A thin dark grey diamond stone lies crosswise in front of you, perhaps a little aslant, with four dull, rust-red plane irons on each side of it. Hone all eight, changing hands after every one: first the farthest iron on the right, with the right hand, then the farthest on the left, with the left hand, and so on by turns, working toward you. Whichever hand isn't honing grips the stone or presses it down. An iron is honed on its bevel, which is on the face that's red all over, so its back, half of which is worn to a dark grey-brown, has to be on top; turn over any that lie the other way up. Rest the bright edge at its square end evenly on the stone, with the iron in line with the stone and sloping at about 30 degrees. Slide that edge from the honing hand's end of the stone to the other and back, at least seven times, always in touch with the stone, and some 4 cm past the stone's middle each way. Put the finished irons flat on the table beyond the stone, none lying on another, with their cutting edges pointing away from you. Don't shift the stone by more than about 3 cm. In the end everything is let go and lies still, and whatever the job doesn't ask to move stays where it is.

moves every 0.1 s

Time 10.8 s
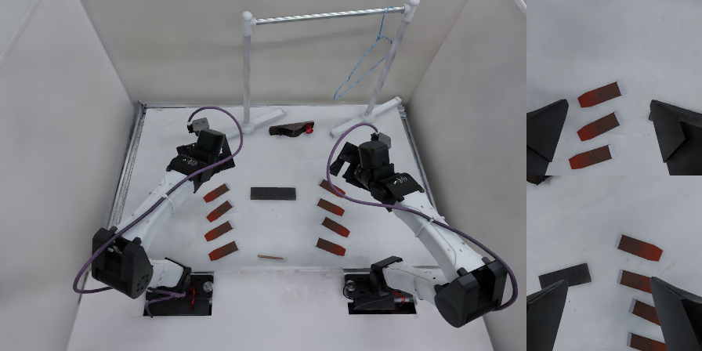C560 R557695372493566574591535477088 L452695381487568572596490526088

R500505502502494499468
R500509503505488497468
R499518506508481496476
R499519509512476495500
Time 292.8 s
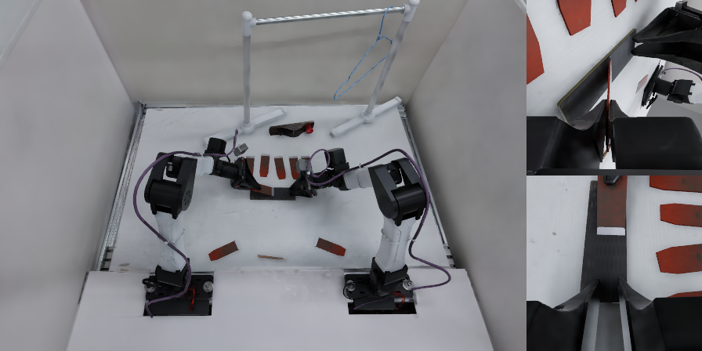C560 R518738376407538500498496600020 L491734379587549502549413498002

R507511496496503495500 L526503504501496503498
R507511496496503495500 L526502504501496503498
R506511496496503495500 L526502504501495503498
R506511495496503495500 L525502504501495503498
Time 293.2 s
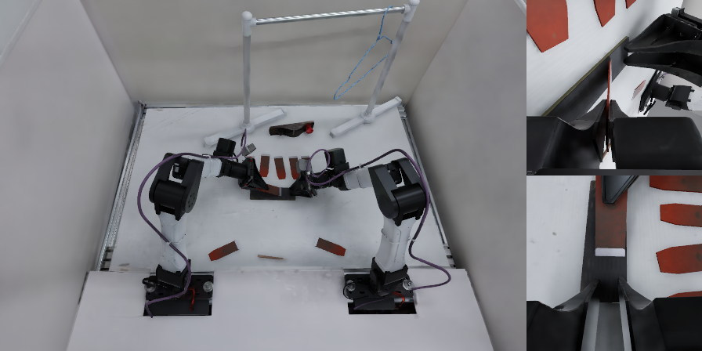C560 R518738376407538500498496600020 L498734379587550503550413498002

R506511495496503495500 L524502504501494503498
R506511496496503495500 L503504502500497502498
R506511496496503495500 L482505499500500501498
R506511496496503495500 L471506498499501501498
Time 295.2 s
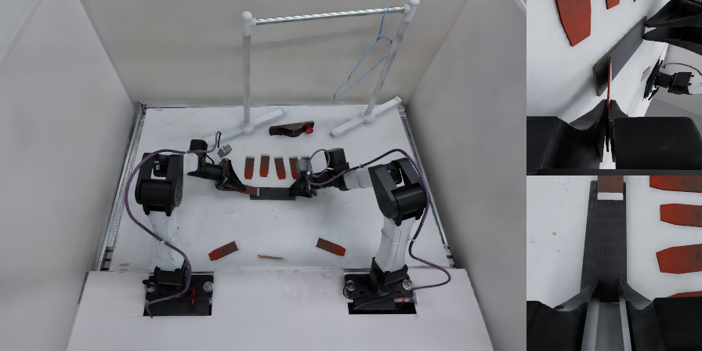C560 R518738376407537500498496600020 L477735379588546504547411499002

R506511496496503495500 L499500496
R506511496496503495500 L500500495
R506511496496503495500 L500500495
R506511496496503495500 L500500495
R506511496496503495500 L500500495
R506511496496503495500 L501500495
R506511496496503495500 L500500495
R507511496496503495500 L500500496
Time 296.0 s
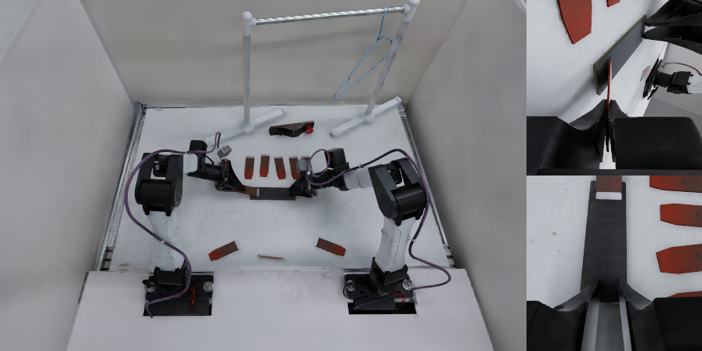C560 R518738376407537500498496600020 L477735378589546503546411500002

R507511496496503495500 L500500498
R506511496496503495500
R506511495496503495500
R506511495496503495500
R506511496496503495500
R506511496496503495500 L499500502
R506511496495503495500 L498500503501499502498
R507511496496503495500 L504502506502499503498
R506511496496503495500 L511503508502499505498
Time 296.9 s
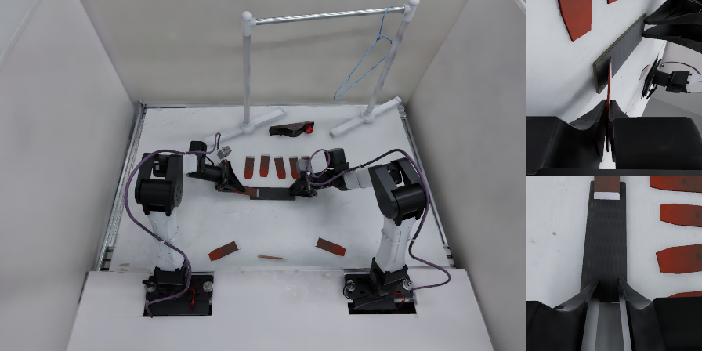C560 R518738376407537500498496600020 L477735378589545503545411501002

R506511496496503495500 L517503508502499505498
R506511495496503495500 L522503509503499505498
R506511496496503495500 L525502509503499505498
R506511496496503495500 L526502508503499505498
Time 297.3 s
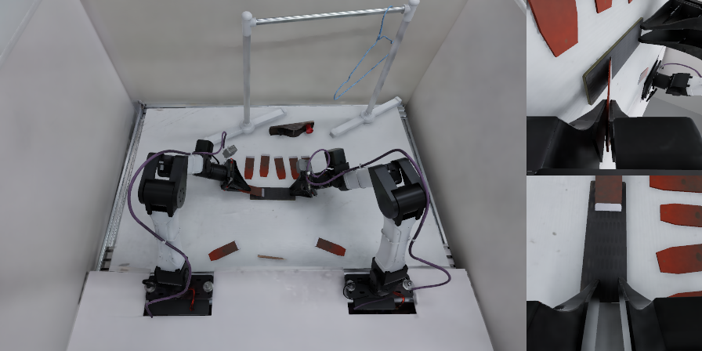C560 R518738376407537500498496600020 L482735378589546502546411500002

R506511496496503495500 L525502508502498505498
R506511496495503495500 L525502508502498505498
R506511496496503495500 L525502508502497505498
R506511496495503495500 L525501508502497505498
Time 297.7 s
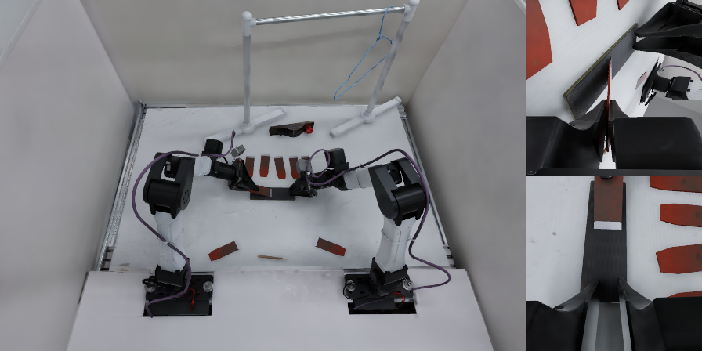C560 R518738376407537500498496600020 L489735378588547501547412499002

R506511496496503495500 L526501509502496505498
R506511496496503495500 L526501509502496505498
R506511496496503495500 L526501509502495505498
R506511496496503495500 L526501509503495504498
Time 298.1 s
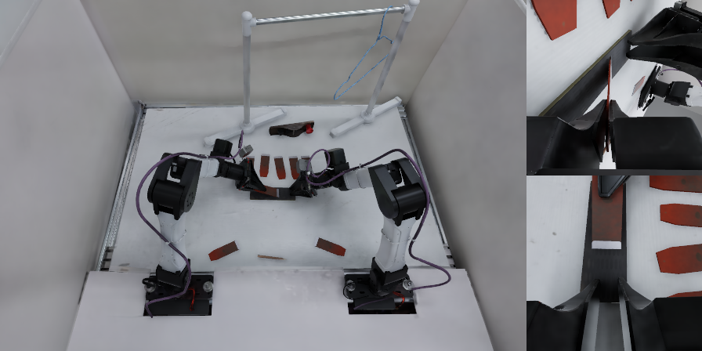C560 R518738376407537500498496600020 L496734378587549501549413500002

R507511496496503495500 L526500509503494504498
R507511496496503495500 L526500509503494504498
R506511496496503495500 L504502506502497503498
R506511495496503495500 L482504504501499502498
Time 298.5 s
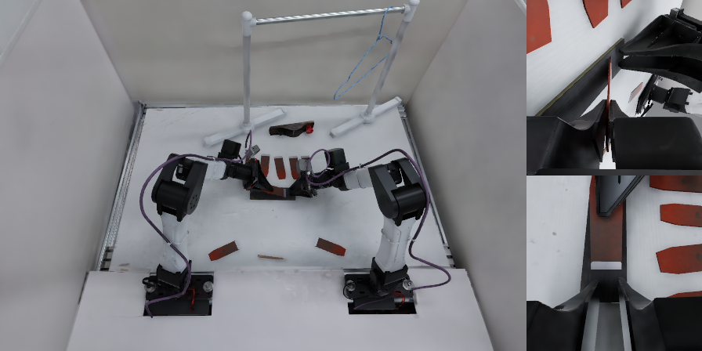C560 R518738376407537500498496600020 L501734377587550502550413500002

R506511495496503495500 L471504503501501502498
R506511496495503495500 L460504502501501501498
R506511496495503495500 L455504501501501500498
R506511496495503495500 L454504500
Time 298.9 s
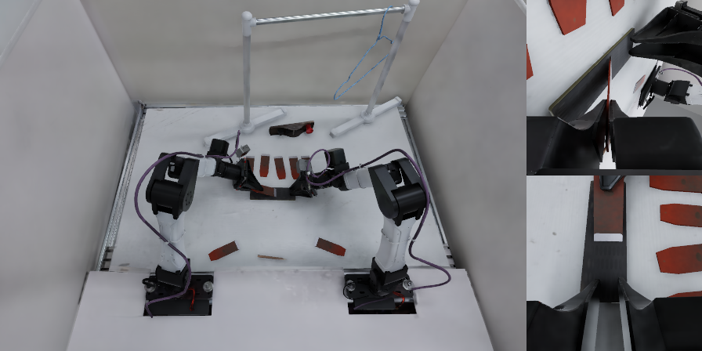C560 R518738376407537500498496600020 L491735378588548502548412500002

R506511496495503495500 L452504499502500500498
R506511496496503495500 L452503498502499501498
R506511496496503495500 L462503498
R506511496495503495500 L483503501502500503498
